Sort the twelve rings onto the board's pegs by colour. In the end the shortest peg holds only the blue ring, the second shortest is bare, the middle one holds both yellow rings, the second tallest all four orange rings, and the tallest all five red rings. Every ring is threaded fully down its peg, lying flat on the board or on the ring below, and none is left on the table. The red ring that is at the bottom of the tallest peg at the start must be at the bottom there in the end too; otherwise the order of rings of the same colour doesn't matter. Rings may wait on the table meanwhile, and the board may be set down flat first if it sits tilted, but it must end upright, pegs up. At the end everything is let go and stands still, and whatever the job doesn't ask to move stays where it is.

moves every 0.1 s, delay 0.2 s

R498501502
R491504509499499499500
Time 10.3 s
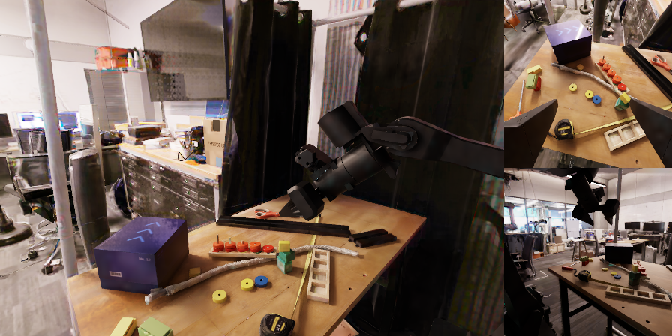C514 R519553373439565544558499582087

R482507518498498499500
R473512528498496498500
R468518536498495498500
R465525543497495498500
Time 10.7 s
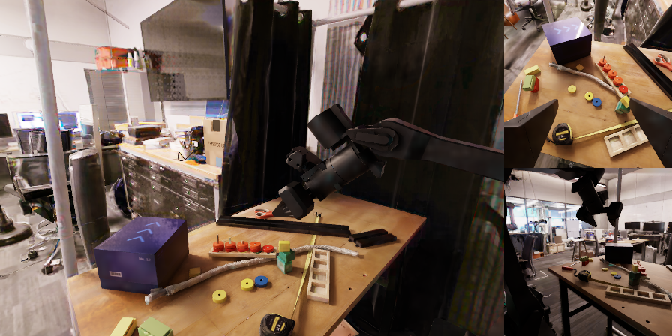C514 R515555378439567542557500582086

R465531549496495498500
R468538553496494499500
R472542554497494500500
R477547553496494500500
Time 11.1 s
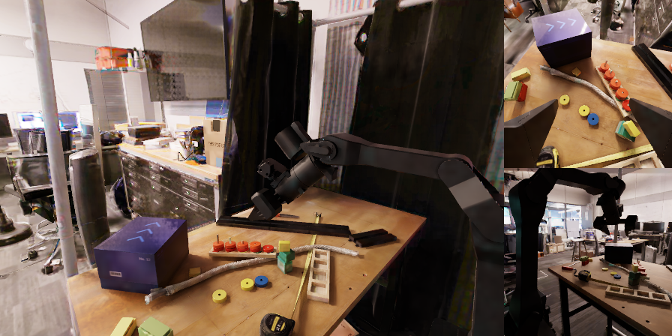C514 R502567396439571534551503586086

R483547550496495500500
R487545543497496501500
R492539536498497501500
R496530527498497501500
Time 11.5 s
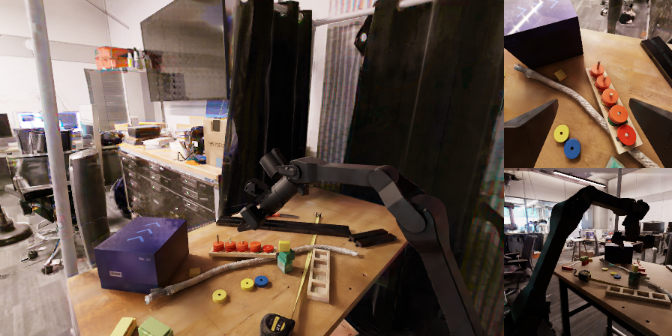C514 R494587416437573525545508589086

R498517516
R499505506
hold
hold
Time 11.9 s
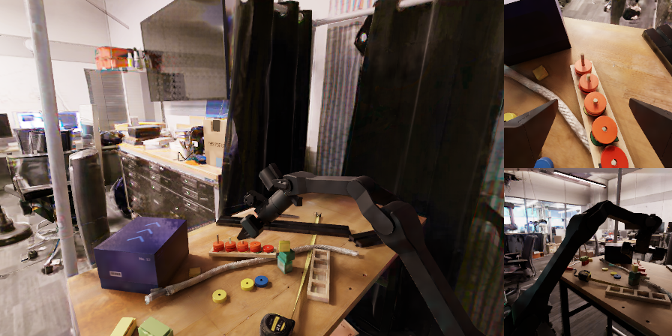C514 R492598426435573521542511590086

hold
hold
hold
R497504502501499501460
R494509505502499502460
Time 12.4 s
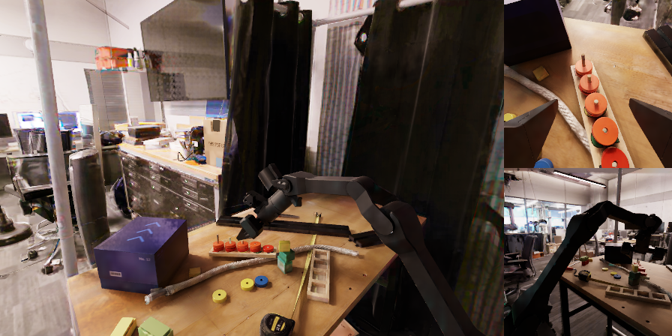C514 R492598425435573521542511590086

R493513505502499502460
R495513504502500501477
R498512501
R500513500
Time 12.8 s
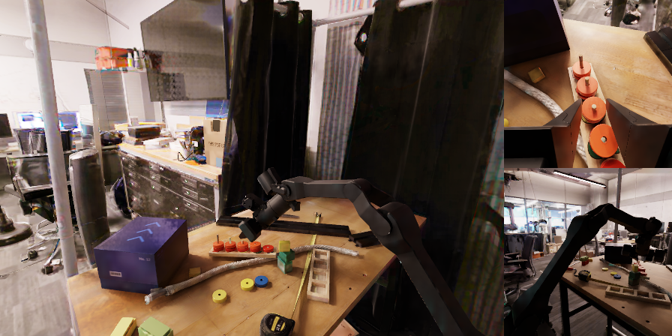C514 R490601427433571522541510591029

R501510500
R501505500
R501501500500500500472
R500501499500500500472
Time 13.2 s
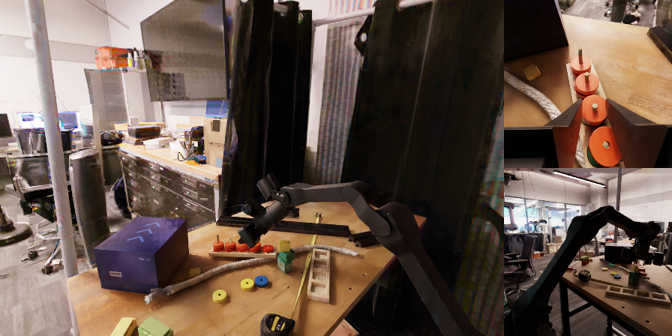C514 R490605427433571523541509591028

R500500500500500500487
hold
hold
hold
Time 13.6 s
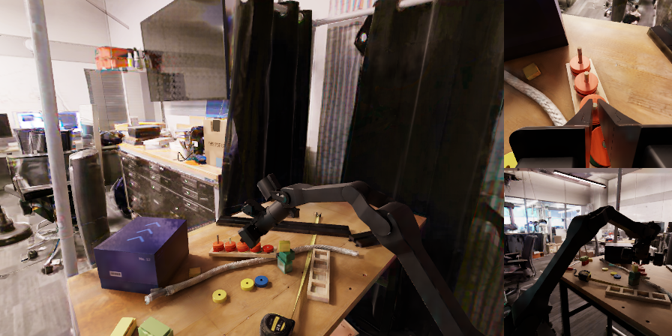C514 R490605427433571523541509591004

R500494500
R500489500
R500484500
R499483500
R500484500
R499487500
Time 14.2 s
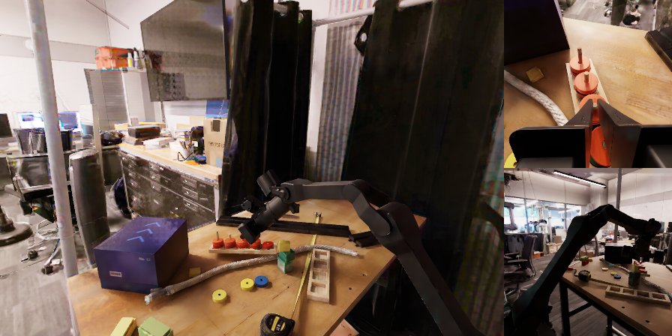C514 R490601427433571523541509591004

R500489501
R499486500
R500489500
R500494500
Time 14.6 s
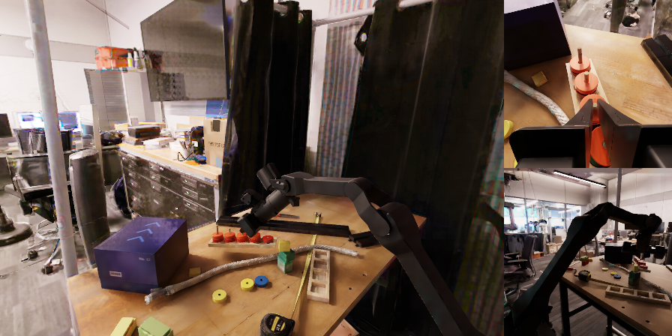C514 R490596427433571523541509591004

hold
hold
hold
R497500496
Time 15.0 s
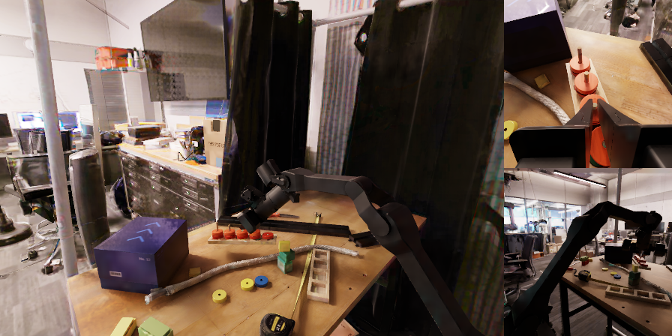C514 R490594427433571523541509591004

R488500483501501498496
R477500465502502498496
R469499446502502498496
R467499434503503499496
R471498425504504500496
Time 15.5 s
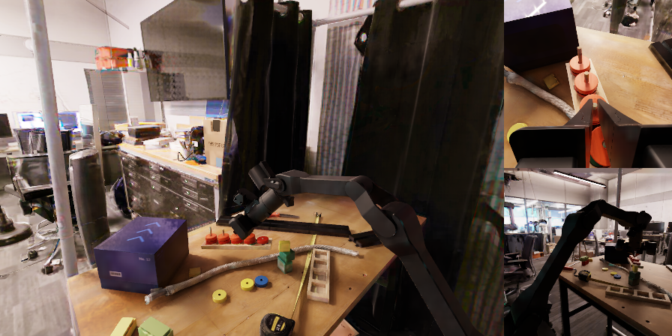C514 R484594418435572525542506590004

R478498420504505501496
R487498421504505503496
R494499428504505505496
R500499440503504505496
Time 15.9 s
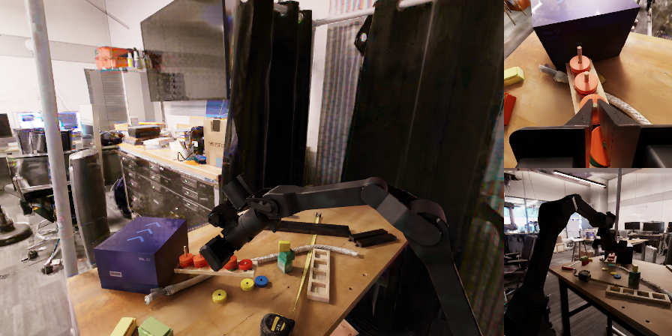C514 R473593387437570532546501589004

R504499455502503505496
R504499473501502503496
R502500489
hold
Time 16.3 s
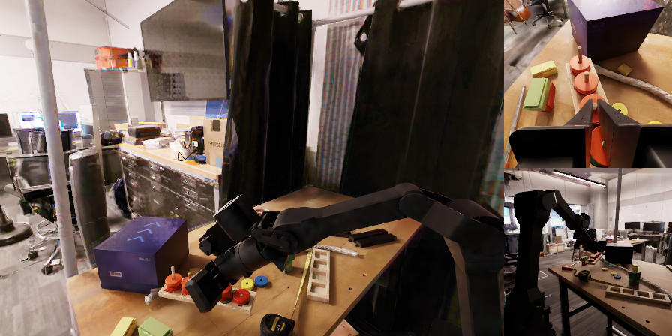C514 R472592365434565538550500586004

hold
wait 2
R500505500
R500512500
R500515500
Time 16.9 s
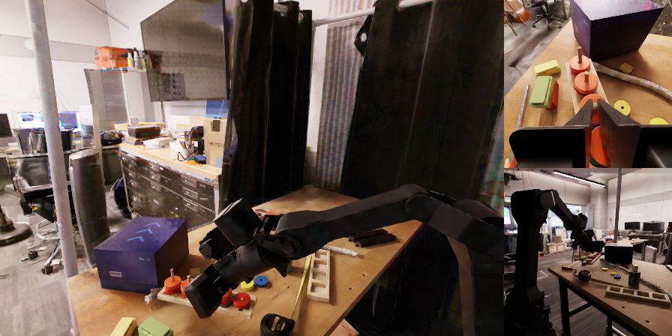C514 R473593363434564539551500586004

R500510500
R500510500
R501512500
R500514500
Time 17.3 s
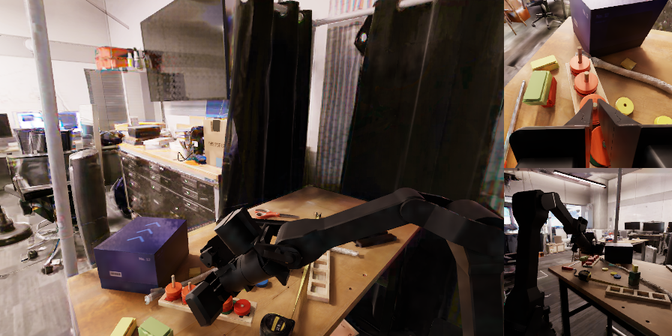C514 R473597363434564539551500586004

R500510500
R500509500
R500510500
R500511500
